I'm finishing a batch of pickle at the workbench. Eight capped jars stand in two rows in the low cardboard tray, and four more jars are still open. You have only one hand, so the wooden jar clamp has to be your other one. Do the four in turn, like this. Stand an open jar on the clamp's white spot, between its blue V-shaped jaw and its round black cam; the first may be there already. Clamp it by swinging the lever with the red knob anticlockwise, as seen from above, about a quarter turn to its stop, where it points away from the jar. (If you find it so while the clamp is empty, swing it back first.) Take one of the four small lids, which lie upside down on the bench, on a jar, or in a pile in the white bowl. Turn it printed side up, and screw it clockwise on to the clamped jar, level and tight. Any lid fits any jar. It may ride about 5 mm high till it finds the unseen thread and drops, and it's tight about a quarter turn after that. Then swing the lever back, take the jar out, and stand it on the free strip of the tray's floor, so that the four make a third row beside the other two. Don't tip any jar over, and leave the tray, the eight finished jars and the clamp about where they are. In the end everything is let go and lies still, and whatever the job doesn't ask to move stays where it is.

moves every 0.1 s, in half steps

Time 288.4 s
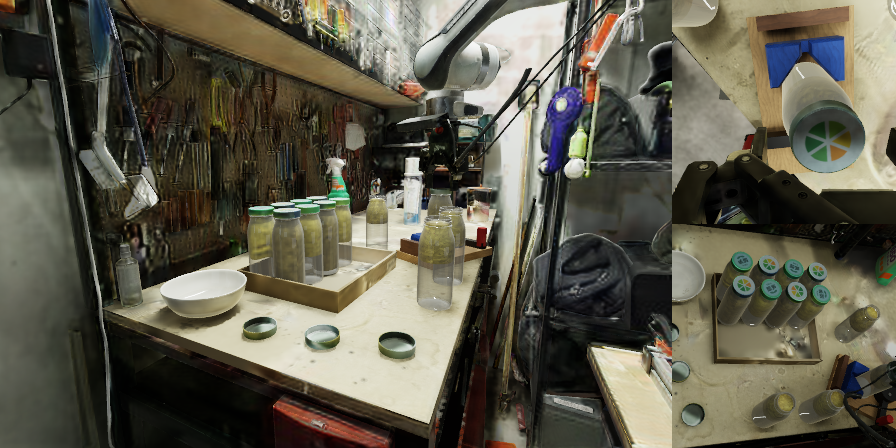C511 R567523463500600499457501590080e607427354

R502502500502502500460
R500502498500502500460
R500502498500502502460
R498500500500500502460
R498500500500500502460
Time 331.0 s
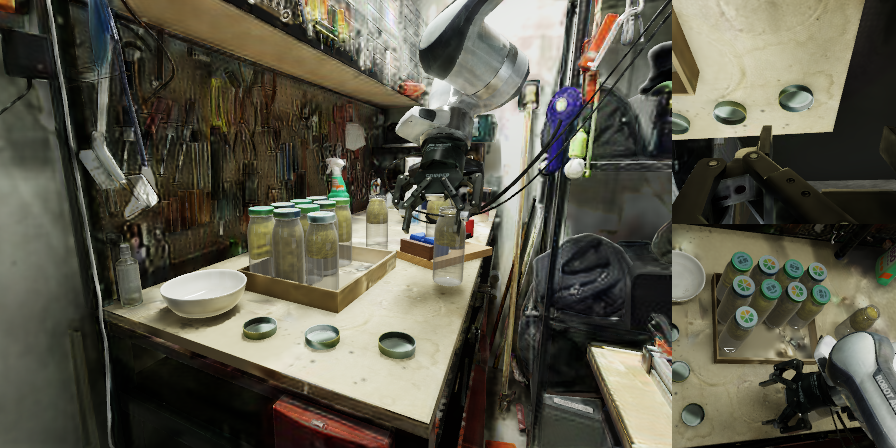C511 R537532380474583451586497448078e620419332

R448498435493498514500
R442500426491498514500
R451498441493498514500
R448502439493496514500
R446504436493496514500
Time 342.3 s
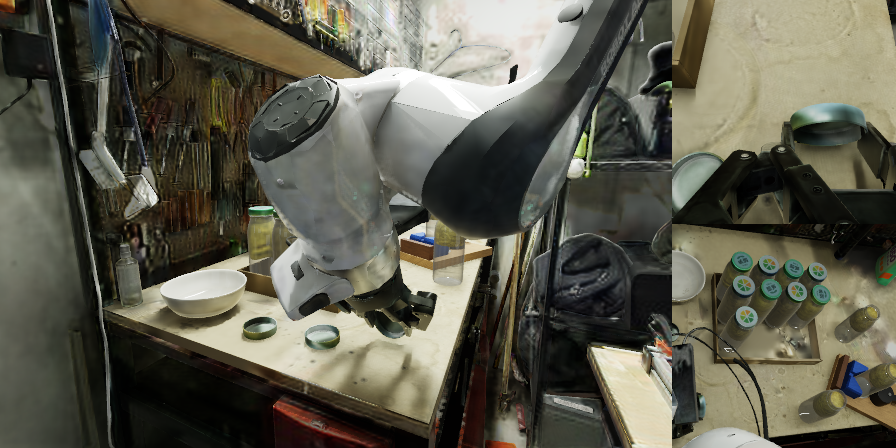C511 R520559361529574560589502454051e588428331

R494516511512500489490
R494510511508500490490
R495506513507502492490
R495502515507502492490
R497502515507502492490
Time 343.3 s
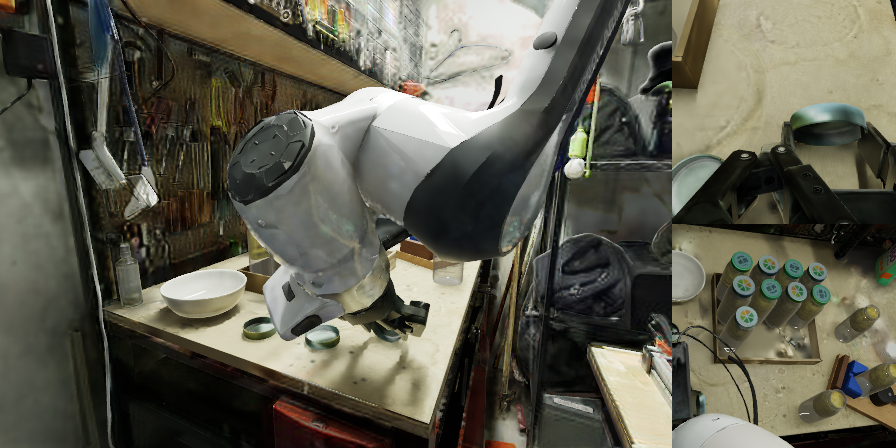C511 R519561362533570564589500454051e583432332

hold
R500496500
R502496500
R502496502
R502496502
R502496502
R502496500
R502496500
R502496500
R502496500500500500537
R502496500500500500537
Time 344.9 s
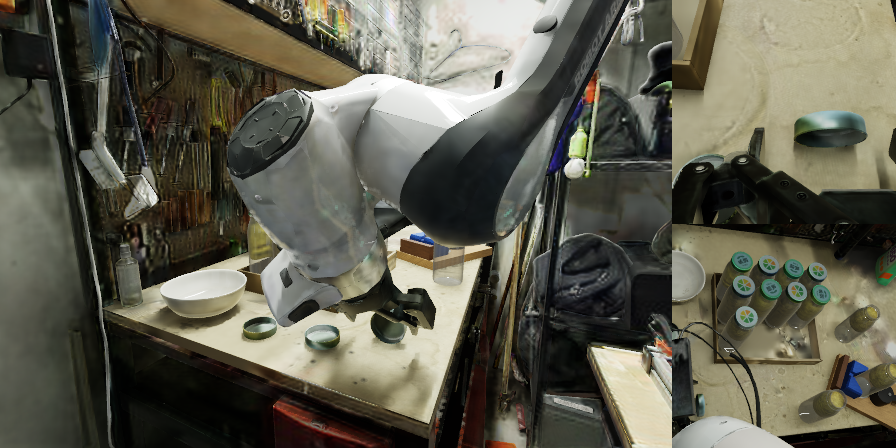C511 R518558362531574560589499455088e587430332

R508452500452500524500
R510466500450500527500
R512484498451500529500
R511498496451500529500
R509506496453500528500
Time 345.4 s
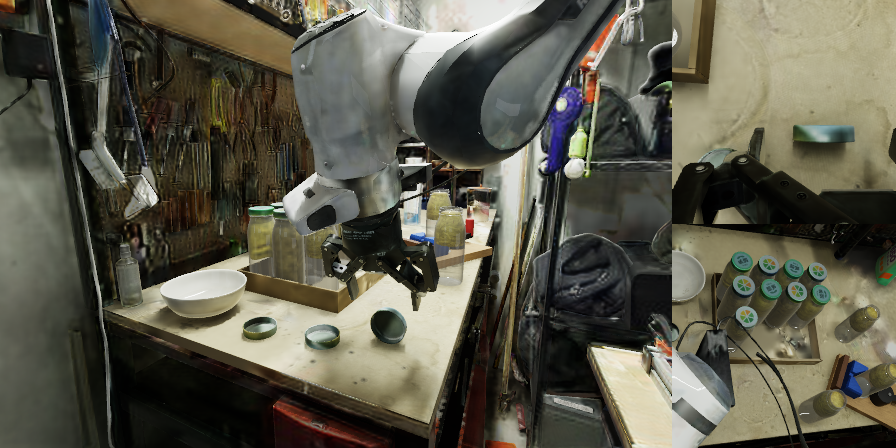C511 R518552363519592535589499455088e602422330

R505508497452500526500
R504506497453500528500
R500504498453502528500
R498502500455502528500
R498502502455502530500
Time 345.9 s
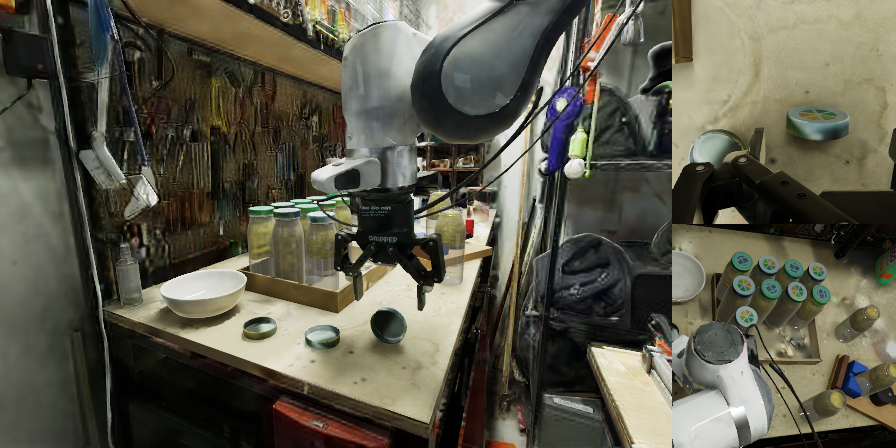C511 R519553361506600505589497455088e608421330

R496502503457502529500
R497502507457502529500
R498502509457502529500
R496502509457502529500
R496502509459502527500
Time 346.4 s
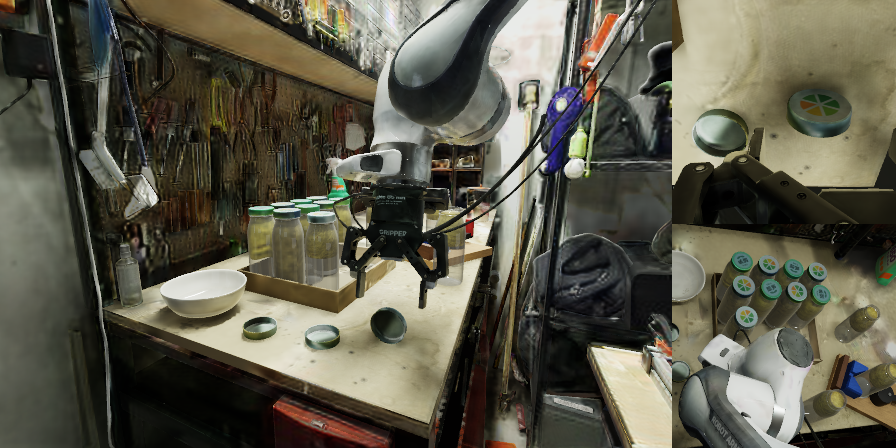C511 R519553361489596476589500455088e610420332

R497508507456502524500
R497516507454502524500
R491528508454502524500
R486534513455502522500
R482532514465502518500
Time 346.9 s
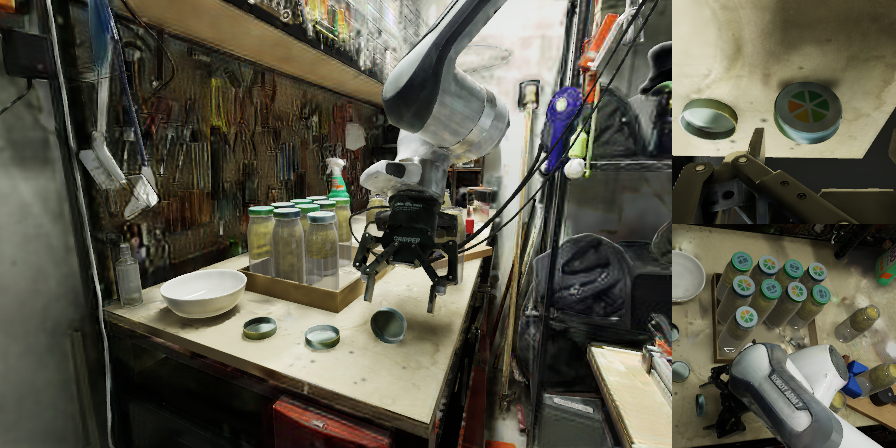C511 R521555360477586454589500455088e608421336

R479532517472502514500
R479528515476502511500
R478526513478502511500
R481524514478502511500
R483526516480504510500
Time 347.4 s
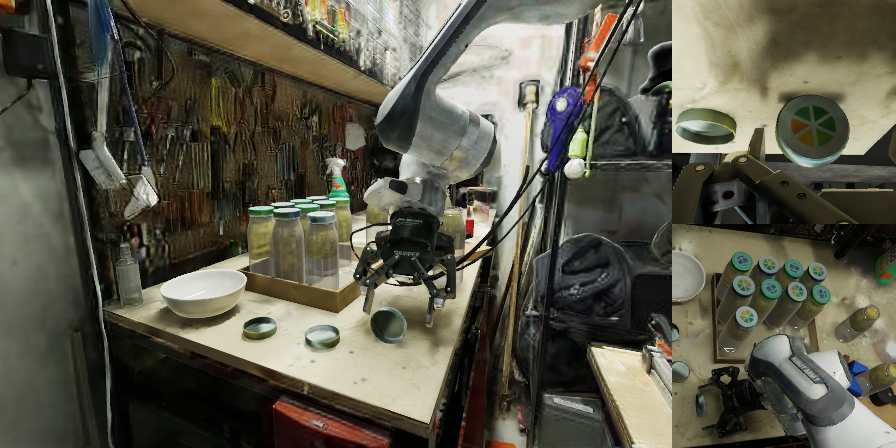C511 R520559360472576442590500456088e602424342

R483524518482504510500
R485518517487504507500
R485512517491504506500
R485508515493504504500
R484504513493504504500
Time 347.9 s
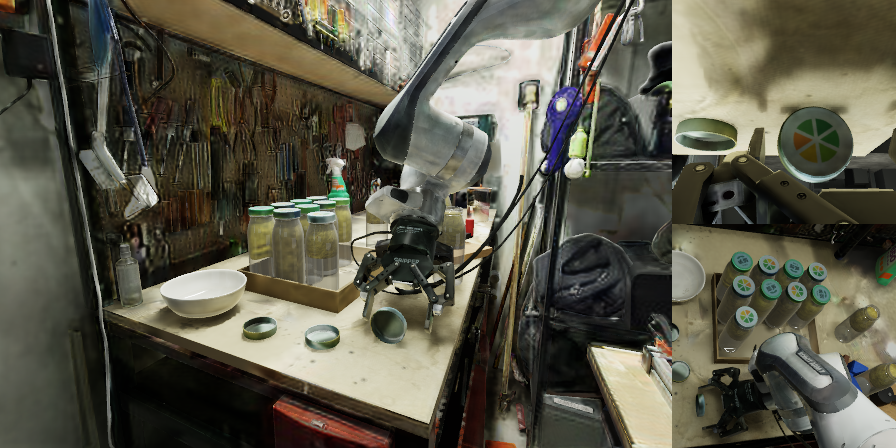C511 R520561360470573438590500456088e600426346

R486504513495504503500
R489506515495504503500
R494508509
R497506505
hold
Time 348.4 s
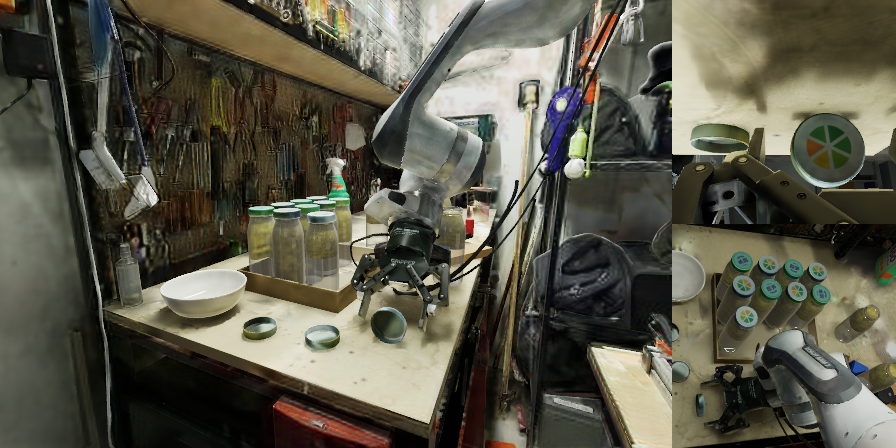C511 R519562362468571437589500454088e598427348

R497498496
R499496496
R499496496
R501496496
R501496496
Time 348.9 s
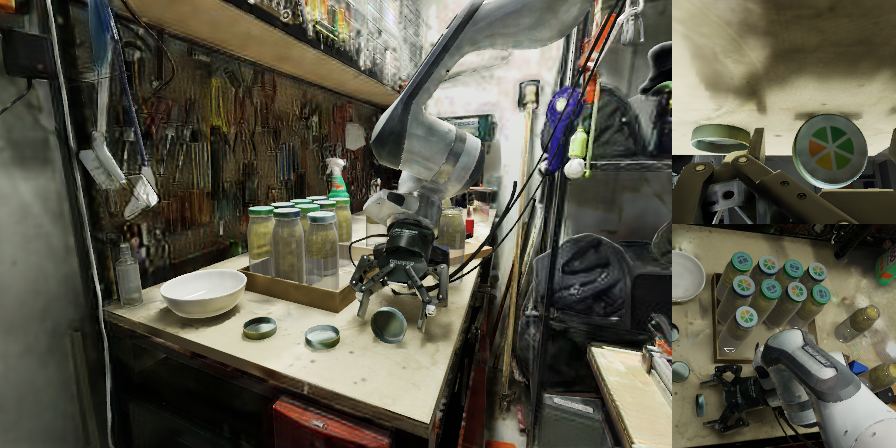C511 R518562362468570437589500454088e598428348

R502498498
hold
hold
hold
R502498500502500500460
R502498500502500500460
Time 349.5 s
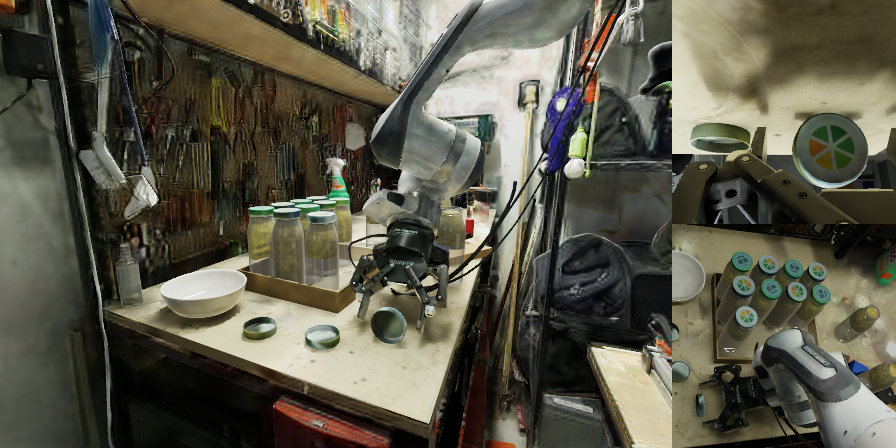C511 R518562362468570437589500454080e598428348

R502498500502500500460
R504498499502500500460
R504500499502500500460
R504502497502500498460
R504504497502500498460
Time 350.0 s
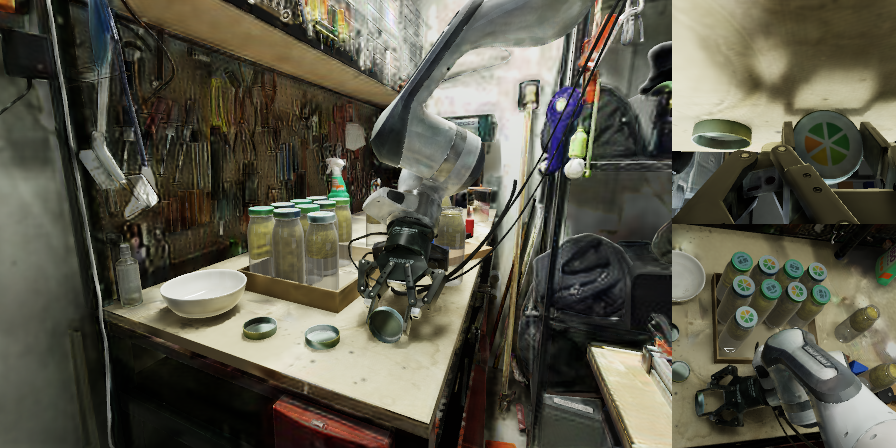C511 R518562362468570437589500455050e598427348

R504504499502500498460
R504504499502500498460
R502502502
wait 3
R500456502505502497490
R500410502509504494490
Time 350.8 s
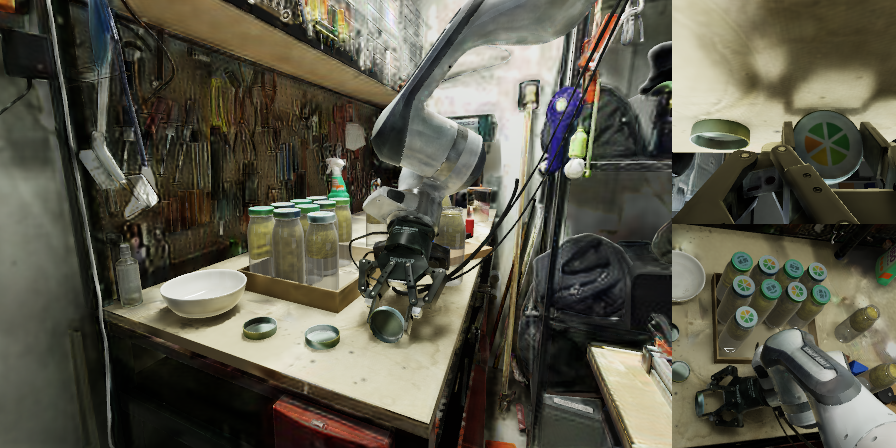C511 R518560362468572438589499454050e600426346

R502366502513506493490
R504338497515506493490
R511332496515506493490
R519338494513506493490
R530368508514506491490
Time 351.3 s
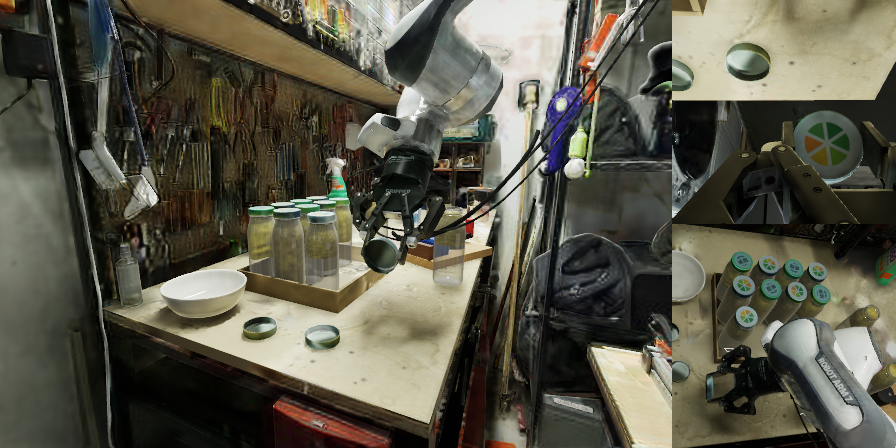C511 R517533365468580449586502449050e615420333

R537398523514508487490
R546432543515508485490
R552456563517510482490
R544474556511506485490
R544482564511508485490
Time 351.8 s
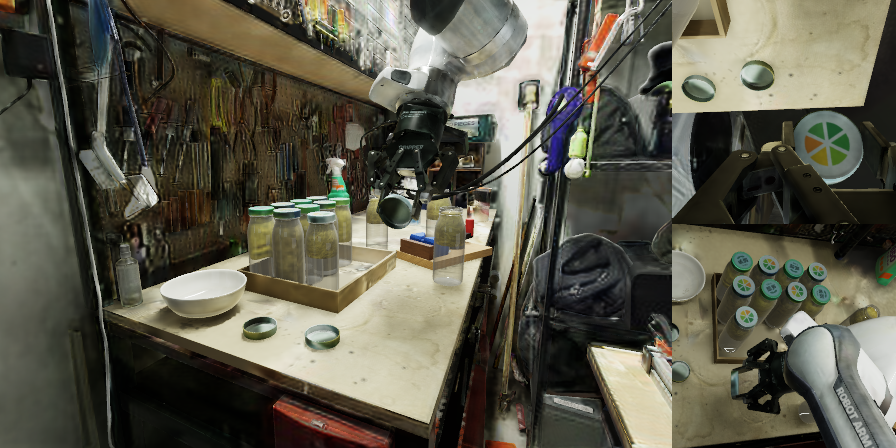C511 R523522373472588462583503444050e625418325

R546486572513508483490
R548486584516510480490
R535486568511506485490
R532484573513508485490
R535484579515508485490
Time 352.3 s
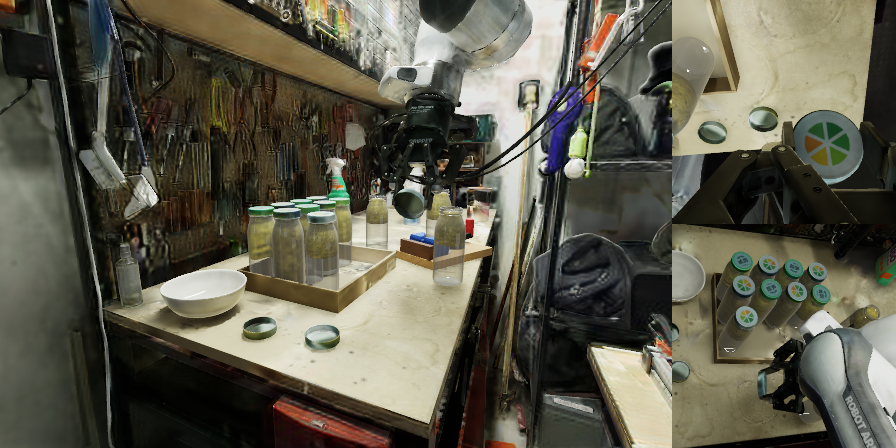C511 R531520385479594474580501440050e626418324

R541484589517510482490
R532486573514508487490
R533486577513508485490
R536488582515510485490
R540488594517512482490
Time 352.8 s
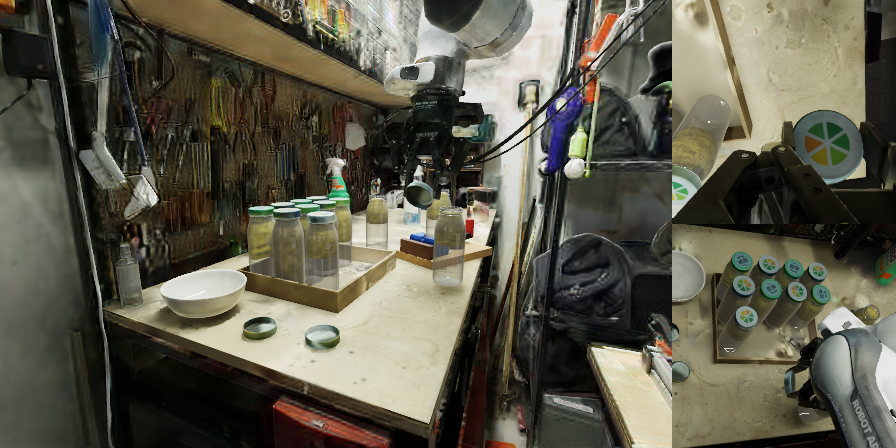C511 R539518398487598486576501435050e626418324

R529490578513508485490
R529492580513508483490
R533494587514510481490
R537496598516512478490
R527500582511510483490
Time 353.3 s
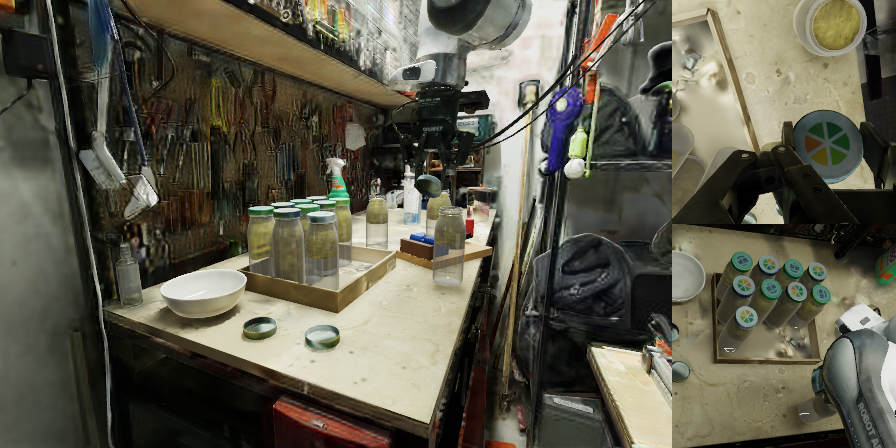C511 R546515411496600499572502431050e625418324

R526500584511510483490
R529500590512510481490
R536498603514512479490
R528500584508508482490
R528500586508510482490
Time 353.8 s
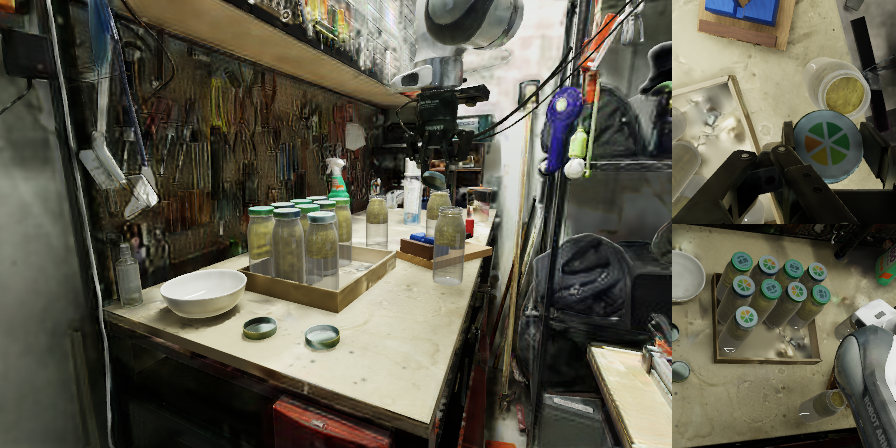C511 R552513422505600508569503427050e623418327

R533500591510510480490
R541498600513512475490
R534500583508510480490
R534502585508512478490
R539500588507512476490
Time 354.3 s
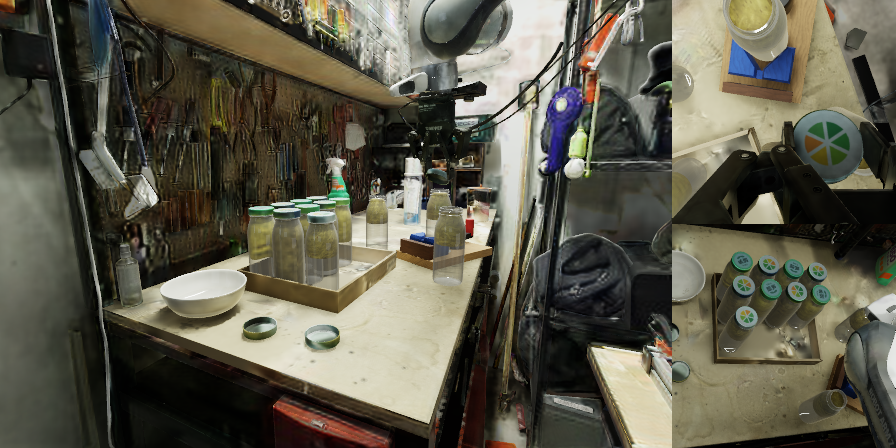C511 R558512437516597519565504424050e619419333

R547498598511514473490
R539502580505512476490
R544502581505514476490
R547502586505516474490
R550500592506516472490
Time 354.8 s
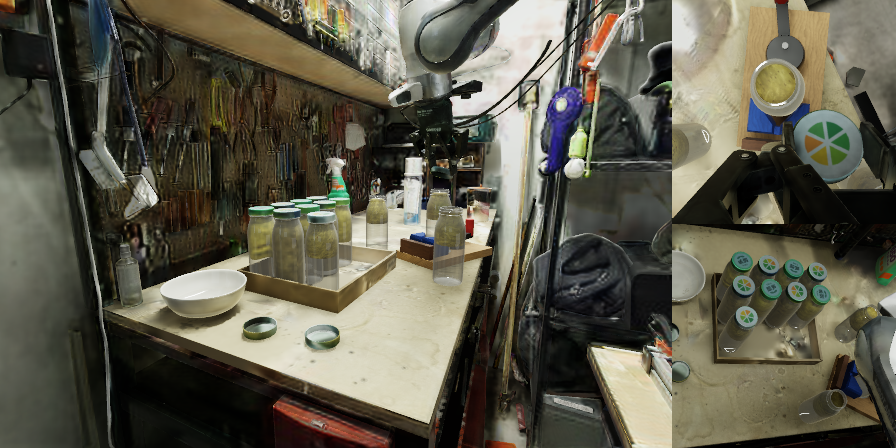C511 R565510450528592526560504420050e616420339

R544502581505514476490
R538512574503514477490
R534516564503512477490
R531520559502512479490
R527520552500512482490
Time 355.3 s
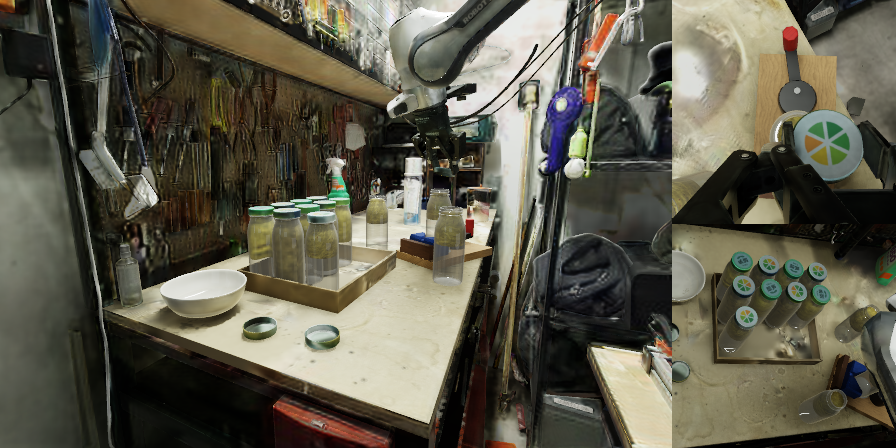C511 R569510460538587531557504418050e612423345

R522524538499510484490
R518526527497508486490
R514528519498508488490
R512528516498508488490
R509528514498506488490
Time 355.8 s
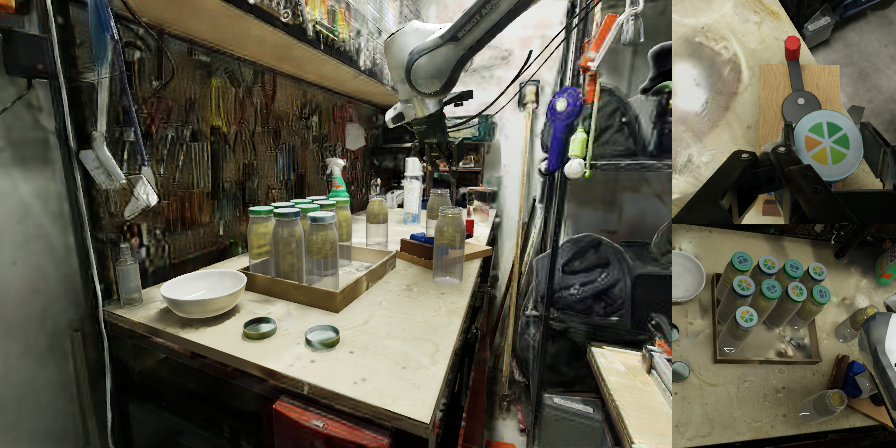C511 R570513463542585531555504416050e610424348

R507530513496506489490
R507526513496506491490
R509520512496506491490
R509514514496504493490
R511510514496504493490
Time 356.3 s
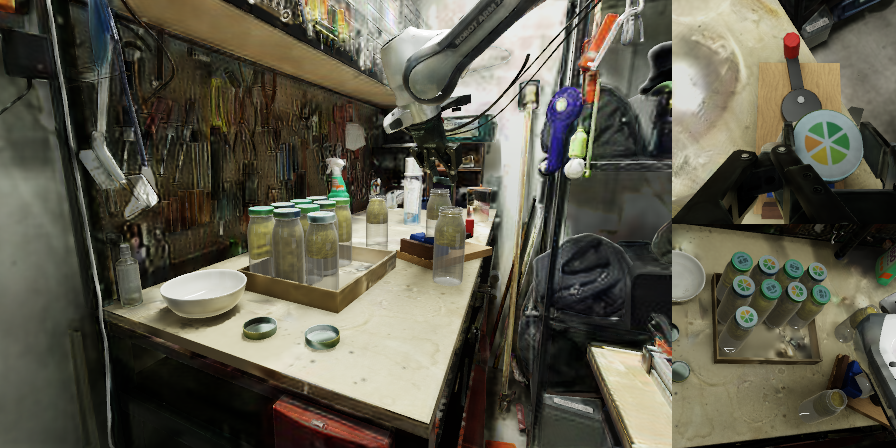C511 R570515463543585531554503416050e609425349

R511510514496504493490
R511510514496504493490
R511510512496504493490
R508508511497504495490
R506504507
hold
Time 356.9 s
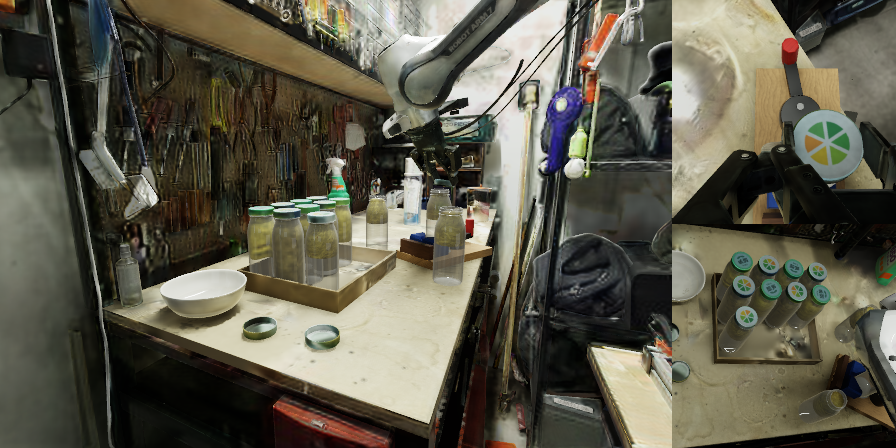C511 R571517464546584529553500415050e607426352

hold
R499496496
R499498496
R499498494
R501500496
R501500496
R501500496
R503500495
R503500495
R503510495
R501522494
R496524491
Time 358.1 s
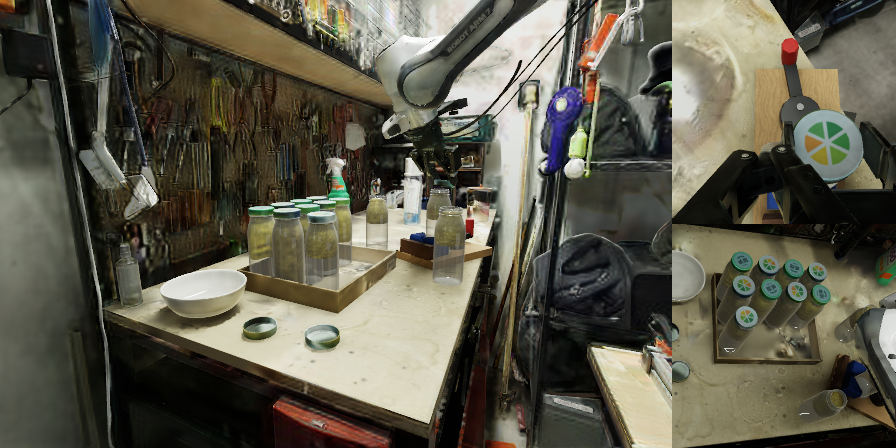C511 R571517464547584528553499415050e607426352

R492524489
R486520491
R482516492
R485514495
R485514497
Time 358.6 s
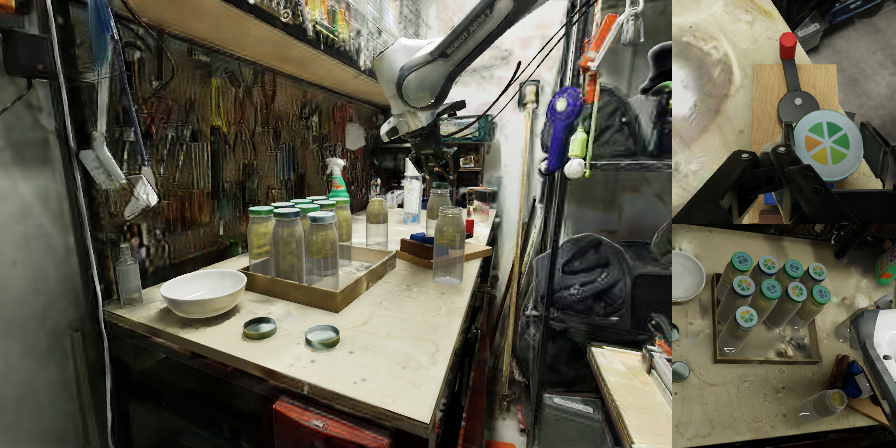C511 R570518463547583529553499415050e606426352

R484516499
R482516502502500500490
R481516506
R483516506508500490490
R487516505512502481490
R493518506515502476490
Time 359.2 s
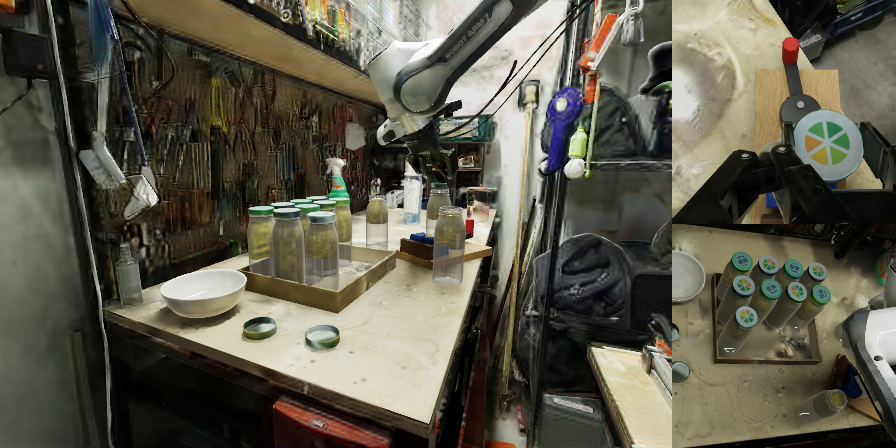C511 R569518463552579533553500415050e605427352

R497518507515502474490
R495516507511502483490
R495516507506502491490
R497514505
R497514505
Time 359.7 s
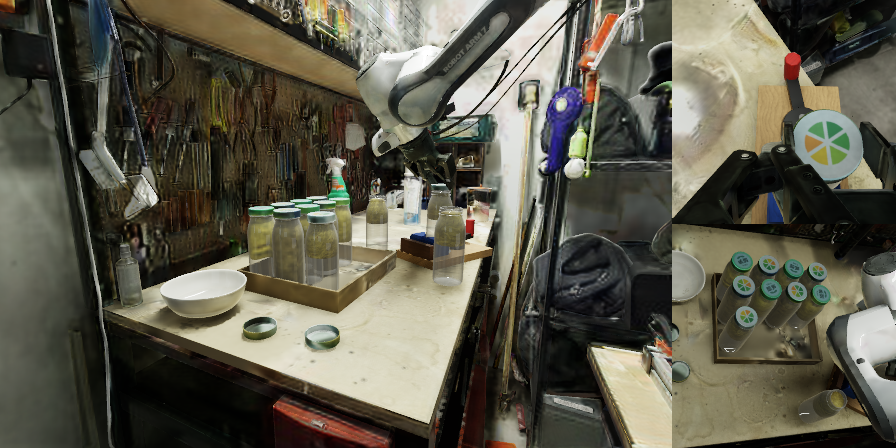C511 R569519463558572537554500416050e602428353

R496514503
R496514503
R496512503
R496510503
R496502501
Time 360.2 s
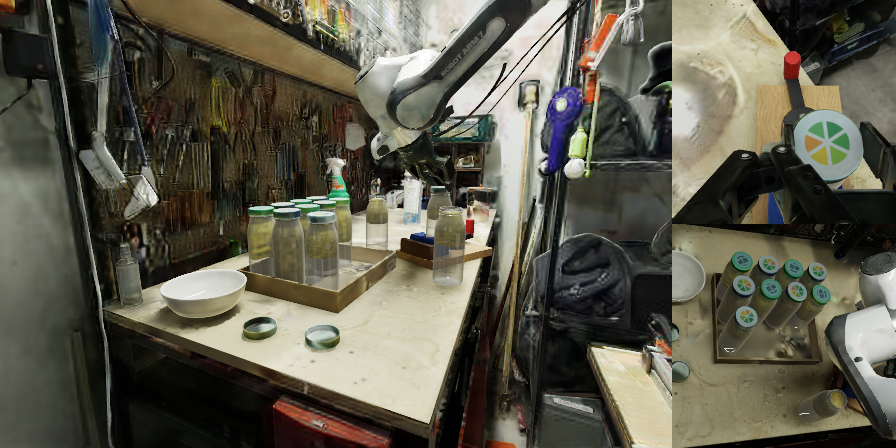C511 R569520464559571537553500415050e602429354

hold
hold
hold
hold
R500502500500500500526
R500502500500500500526
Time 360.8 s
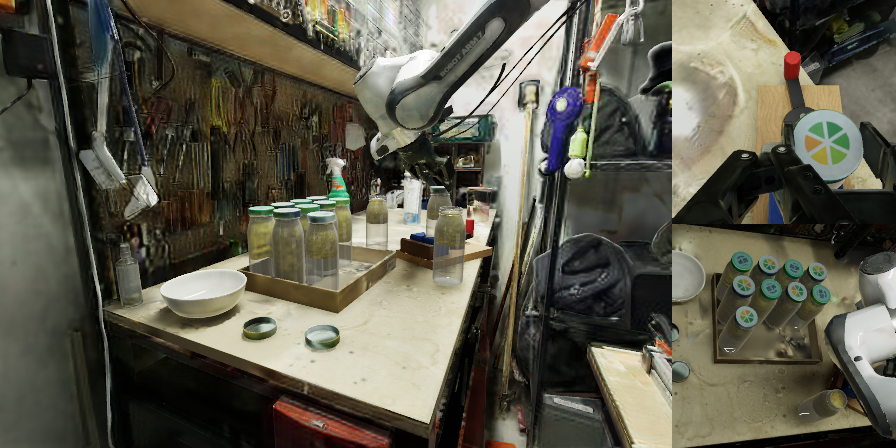C511 R569520464560571537553500415053e601429354

R500500500500500500526
R500498500500500502519
R498496500493496514511
R496496501485492526500
R494496499475486538500
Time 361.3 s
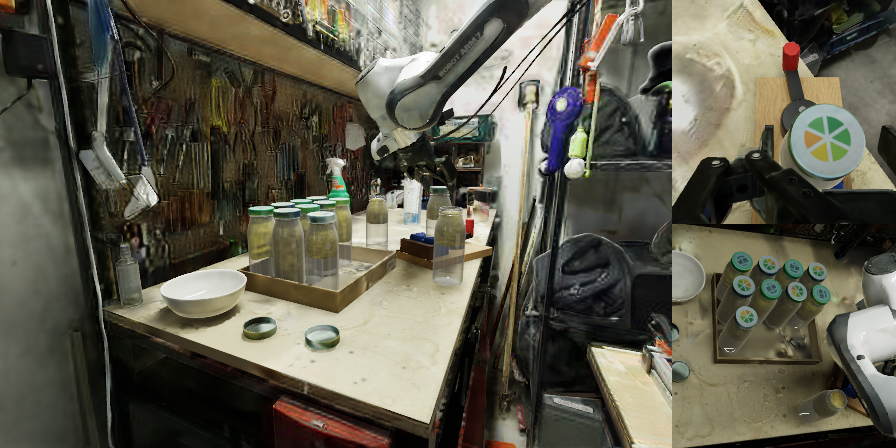C511 R568522464556576534553499415076e602429355

R496494501473482545500
R498490498473480545500
R498492492473480545500
R498496488473480545500
R497500486473480545500
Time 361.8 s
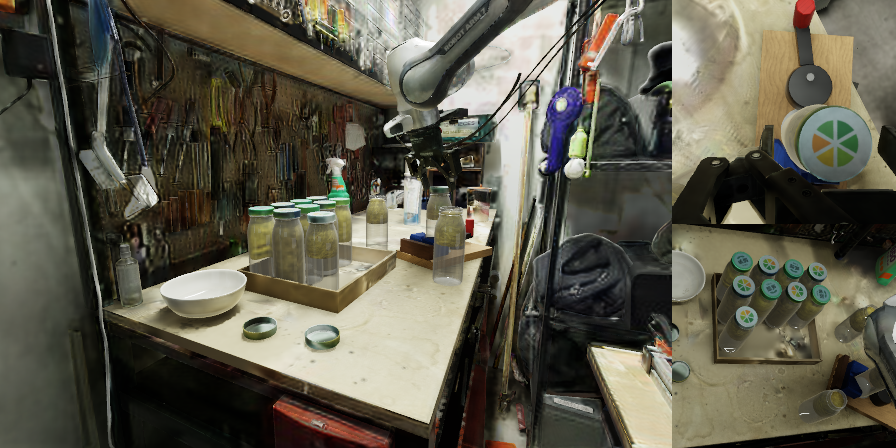C511 R567523464532593520559497419076e608427354

R498500488473480545500
R498498490472480543500
R499496494472480543500
R498492498474480542500
R499490504482484530500
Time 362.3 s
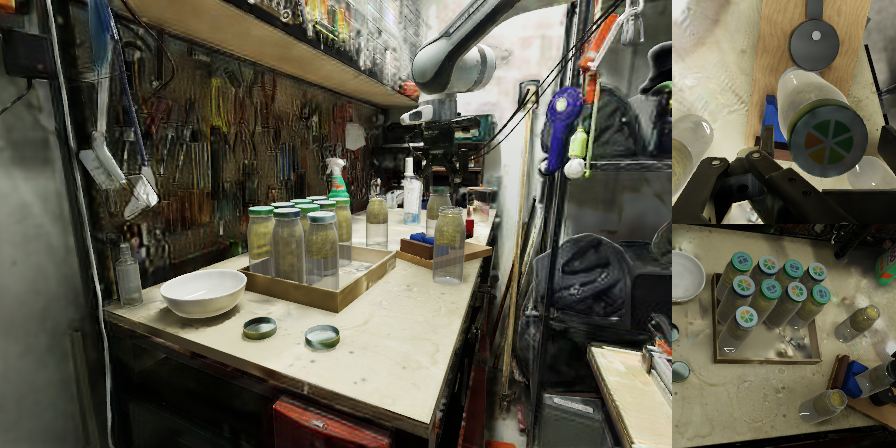C511 R567524462506600503566498425076e611426355

R501488506490490519500
R497490505496492509500
R495492503499494504500
R496494503499494504500
R496494503499494504500
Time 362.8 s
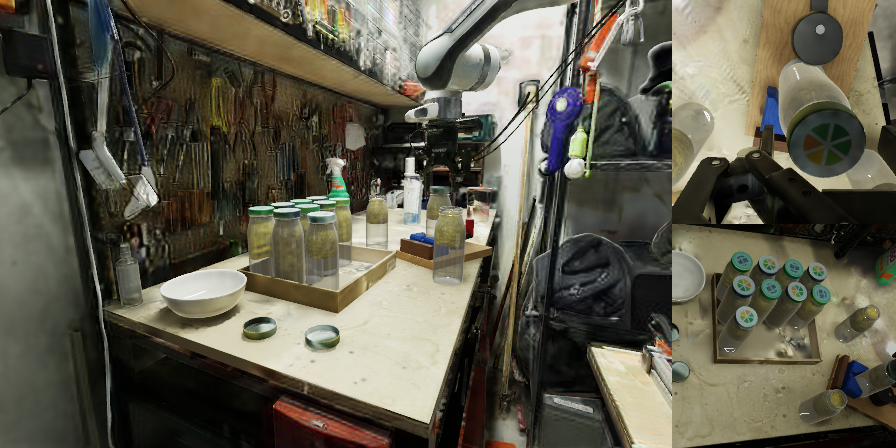C511 R567524462501600500568499427076e612426356

R499494504
R501494504
R503496504
hold
hold
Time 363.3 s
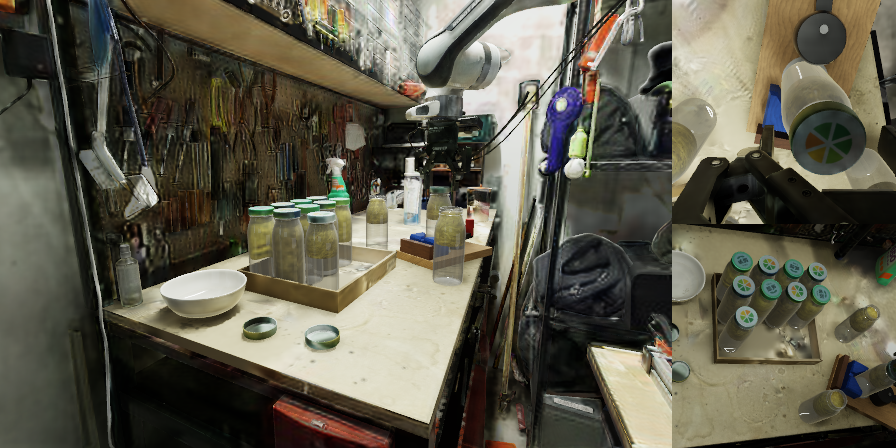C511 R567523463500600500570500428076e612426356

hold
hold
hold
hold
hold
R502500500500502500460
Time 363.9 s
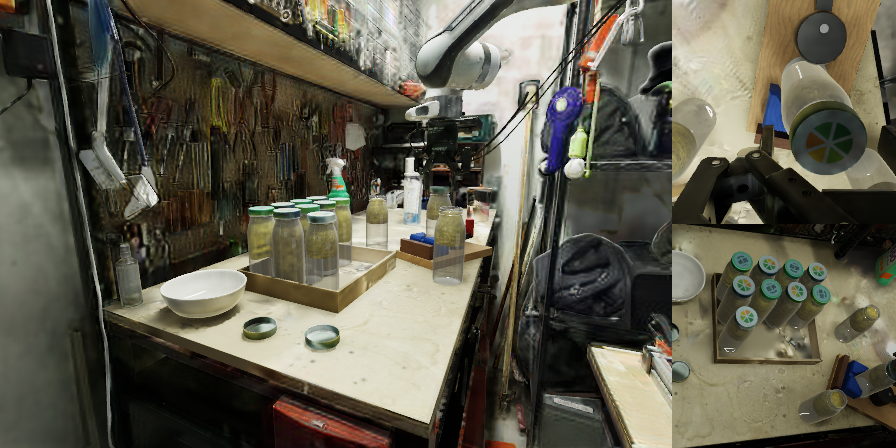C511 R566523463500600500570500428074e612426356

R500500500500502500460
R500500500500502500460
R500500500500500500460
R500500500500500500460
R500500500500500500460
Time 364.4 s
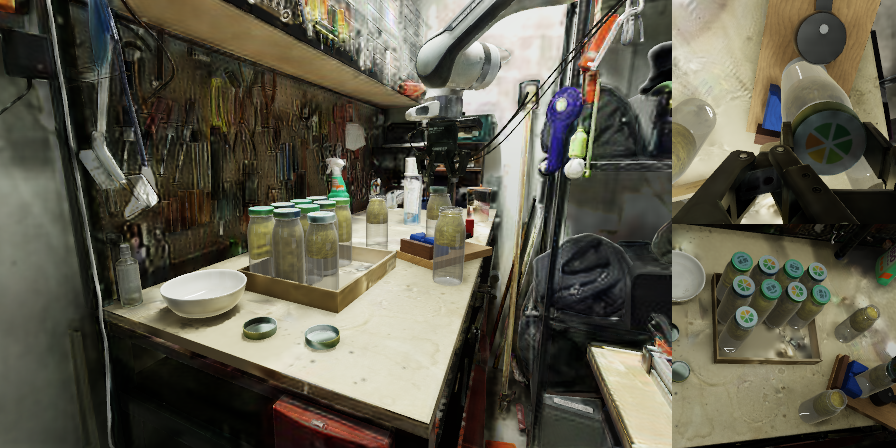C511 R567523463500600500570500428052e612426356

R500500500500500500460
R500500500500500500460
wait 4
R500506500500516500490
R500512500500532500490
R500512500500530500490
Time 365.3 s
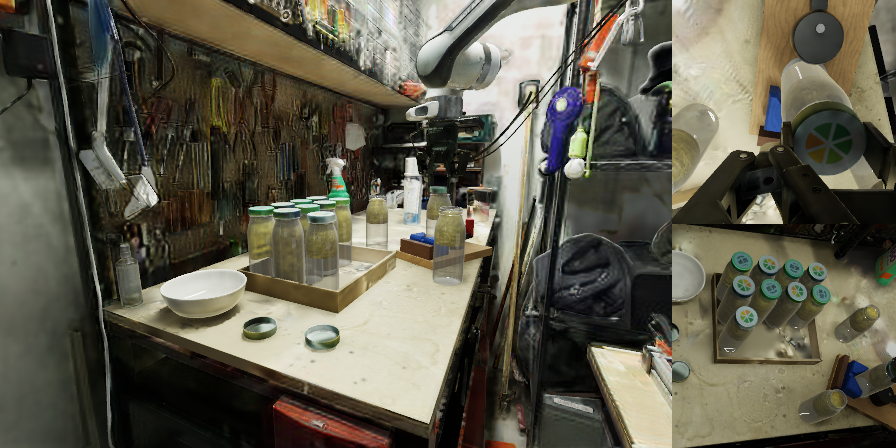C511 R567523463500600500564500423052e612427356

R500512500502566500490
R498514500502602500490
R498512500502630500490
R498508500502644500490
R498506502502648500490
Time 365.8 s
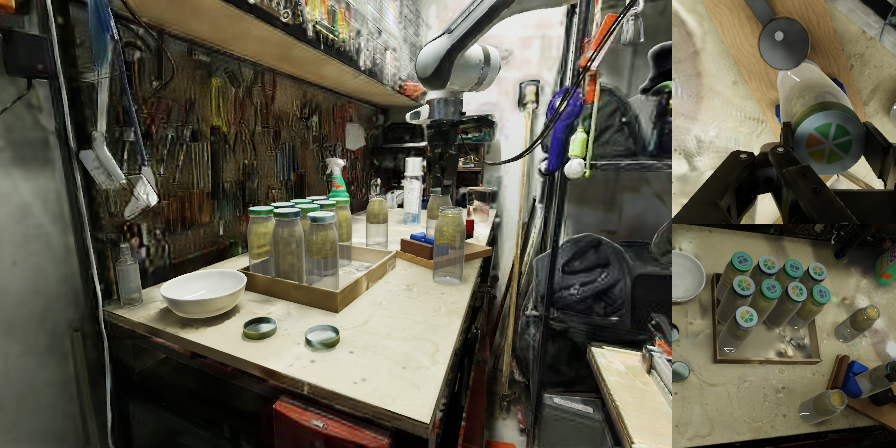C511 R567524462501600498511498401052e611427356

R496504503504652499490
R496504503504652499490
R496504503504654499490
R496504503504610499490
R496504503504564501490
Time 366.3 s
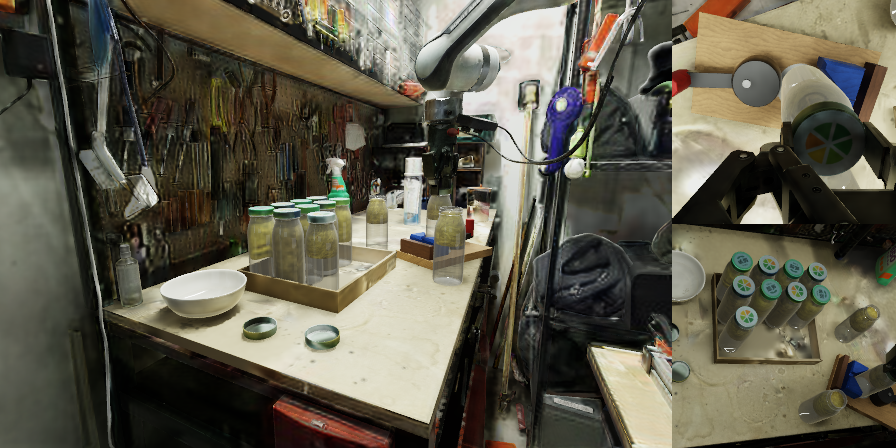C511 R567524462501600498425499434052e610427356

R498504502504530501490
R498504502504516501490
R498504502504510501490
R498504502504506501490
R498504502
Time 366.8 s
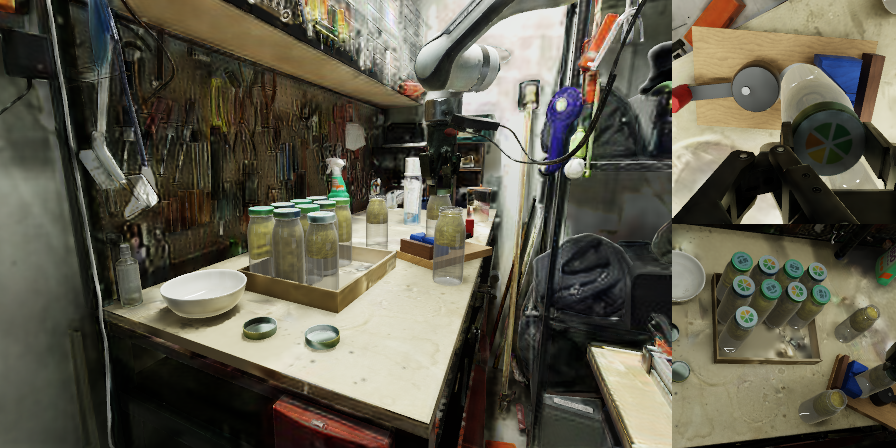C511 R566524463501600498419499441052e610427356

hold
hold
hold
hold
hold
